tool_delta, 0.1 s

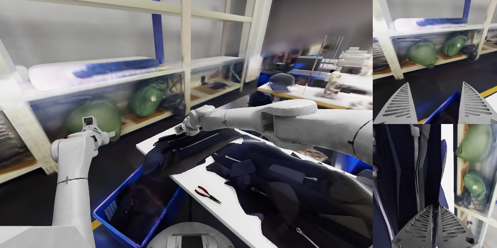R -6 508 793, -19 68 71, -41 -71 57, 11. L -449 445 653, -36 45 81, 92 2 40, 119. Base. Camera 582, 0 50 87, 100 0 0

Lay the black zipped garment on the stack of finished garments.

R505498501500501500489 L500500500500500500500
